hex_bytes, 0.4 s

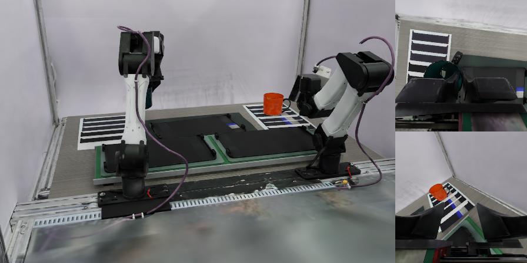R 431 413 1354, 41 0 91, 88 27 -40, 88. L -193 395 1441, -26 67 70, 94 -1 35, 7. Camera 565, 0 38 93, 100 0 0

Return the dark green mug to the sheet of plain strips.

8008008008008008000008FF65896D7F98097FCFFF
